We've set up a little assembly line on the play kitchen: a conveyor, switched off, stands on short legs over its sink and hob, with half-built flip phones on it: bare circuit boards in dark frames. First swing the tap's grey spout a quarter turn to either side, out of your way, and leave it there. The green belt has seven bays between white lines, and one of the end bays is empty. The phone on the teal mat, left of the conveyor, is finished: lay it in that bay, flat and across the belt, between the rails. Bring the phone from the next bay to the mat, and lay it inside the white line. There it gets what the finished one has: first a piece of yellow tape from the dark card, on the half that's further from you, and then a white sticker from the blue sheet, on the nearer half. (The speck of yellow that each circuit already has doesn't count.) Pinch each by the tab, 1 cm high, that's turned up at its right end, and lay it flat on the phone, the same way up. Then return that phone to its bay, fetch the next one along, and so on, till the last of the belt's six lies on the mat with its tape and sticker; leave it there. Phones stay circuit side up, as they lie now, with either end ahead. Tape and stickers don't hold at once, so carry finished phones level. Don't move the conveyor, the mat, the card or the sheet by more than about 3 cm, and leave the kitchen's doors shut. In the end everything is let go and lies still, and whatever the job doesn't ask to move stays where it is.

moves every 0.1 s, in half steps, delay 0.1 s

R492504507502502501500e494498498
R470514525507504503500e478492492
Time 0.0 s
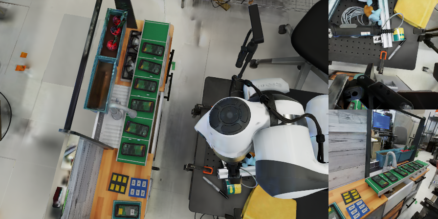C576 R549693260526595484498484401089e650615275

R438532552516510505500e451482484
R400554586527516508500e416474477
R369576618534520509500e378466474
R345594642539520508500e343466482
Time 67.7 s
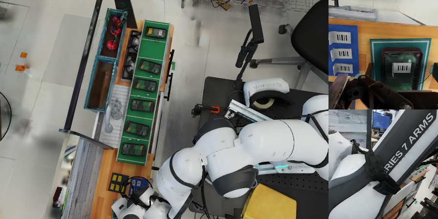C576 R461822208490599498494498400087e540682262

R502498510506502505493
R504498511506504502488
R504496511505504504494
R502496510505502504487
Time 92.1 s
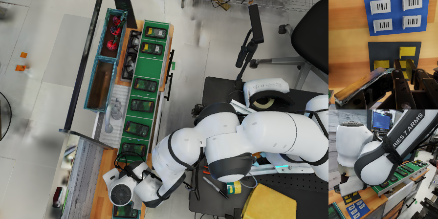C576 R447816237484599503478500402015e539679272

R503496505
R505496504
R503496502
R504496501
R504496501
R504496501
R504496501
R504496501
R504496501
R504496501
R504498501
R506498502
R506500502
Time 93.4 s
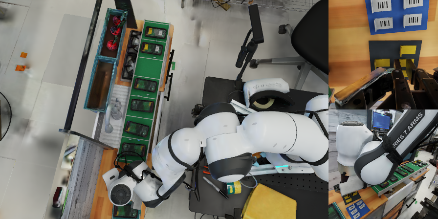C576 R447816237483599503478500403015e539678272

R506500502
R504500501
hold
hold
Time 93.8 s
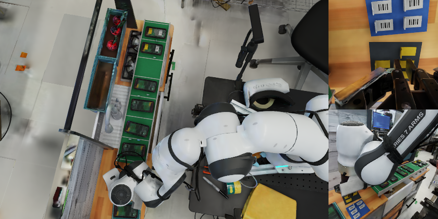C576 R447816237484599504478500402015e539678272

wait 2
R503504500
R504508498
R511518496
R515528494
R513528493
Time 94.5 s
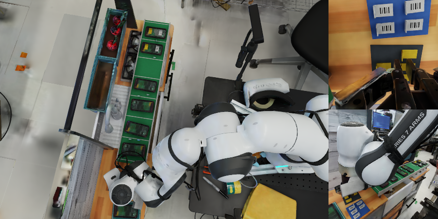C576 R449817238485599504478500402015e539678272

R508528493
R498522493499502507500
R492518491499502507500
R489516491499500507500
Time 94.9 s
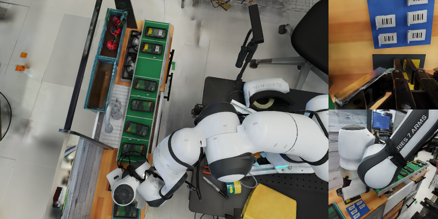C576 R452819238487599504477501403015e539678272

R488514490499500507500
R488512490499500507500
R488512490499500507500
R489512491501500506492
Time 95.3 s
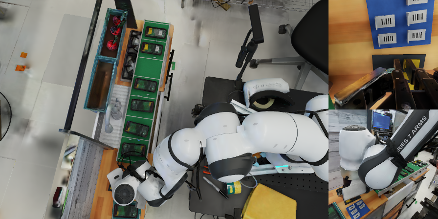C576 R452819238486599504477500403015e539678272

R491510495502498504492
R491506498502498504486
R489502501500500503493
R489500501500500503494
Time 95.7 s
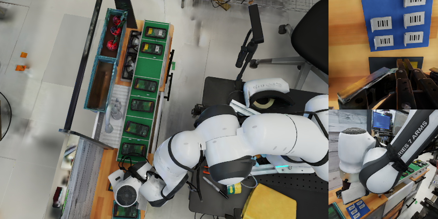C576 R452820236484599504477500403004e539679270

R492500501
R499494502
R503490502
R510474500
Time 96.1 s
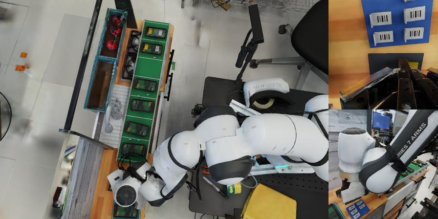C576 R450820237483598504477500403001e539679270

R516458500
R517446483500496497500
R520436465500492497500
R519442428501484496500
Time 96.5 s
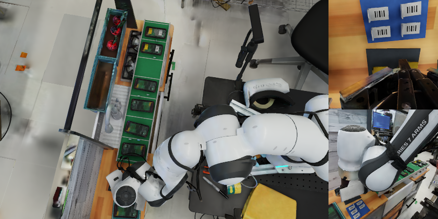C576 R449817235481598503477499403001e539678270

R516452403502478494500
R514470396503474493500
R506482400505474494500
R499500428505480494500
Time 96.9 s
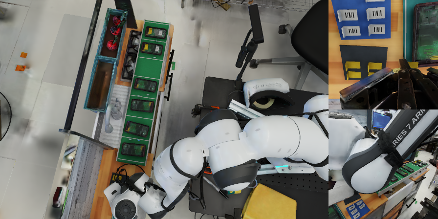C576 R449812221481598501486498401001e540676266

R496516453502486494500
R498528478501490493500
R501534493499494494500
R503526500499494494500
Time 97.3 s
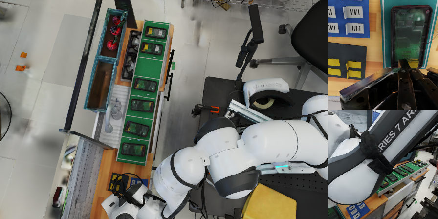C576 R448813213481598502492500400001e540680261

R504518498499496494500
R502506497499494494500
R502500497499496494500
R502496497499496494500
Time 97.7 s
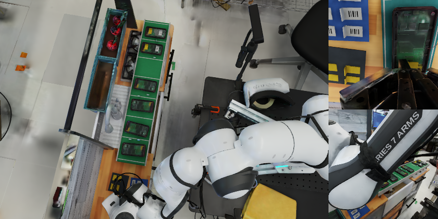C576 R448816214481598501492500400001e540683261

R505496497499496494500
R508498496499496494500
R508498496499496494500
R508498496499496494500
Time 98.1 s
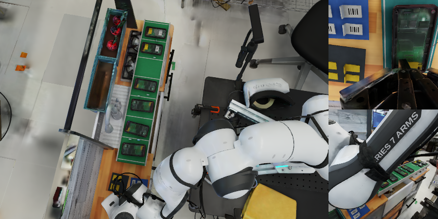C576 R448816214481598502493500400001e540683261

R507498498
R506498499
hold
hold
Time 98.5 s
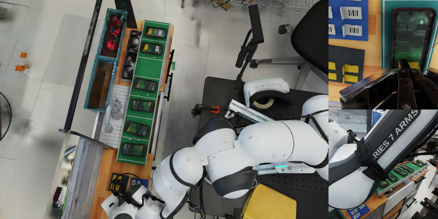C576 R448816213483598501494500400001e540683261

hold
hold
hold
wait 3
R502500501500500500515
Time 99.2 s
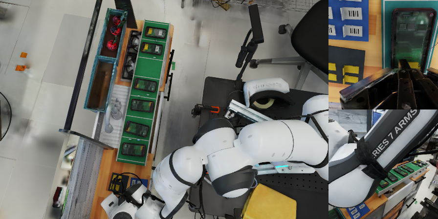C576 R448816213483599501494500400001e540683262

R502498501500500500515
R502498501500500500513
hold
R502496501
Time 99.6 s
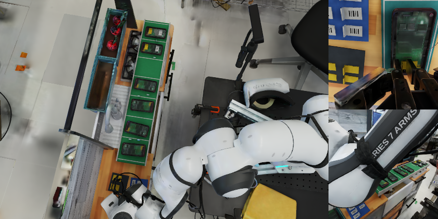C576 R448816213483599501494500400015e540683262

R502492501
R502482501
R503472502
R521464519500502500500
R539462534500504500500
R569468561500508500500
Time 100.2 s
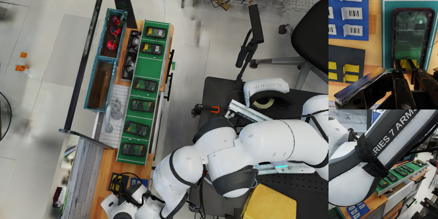C576 R449815213483599501494500400015e540681263

R594476581502512501500
R604488594503512502500
R606496595503512502500
R590500577502508504500
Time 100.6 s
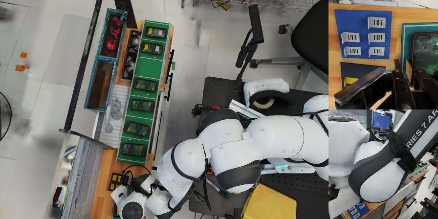C576 R460814223485599501490499400015e541672266

R571502559502506504500
R544498538502504504500
R525496523
R510490513501502506500
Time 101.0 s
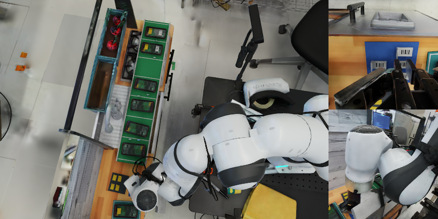C576 R471817231486599501487500401015e542667268

R501486508502502507500
R498484509502502507500
R497484507502502507500
R497484507502500507500
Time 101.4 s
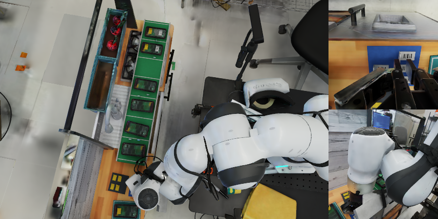C576 R472818232486599501487499401015e542666268

R498484506502500507500
R499486507
R500488503
R500492500
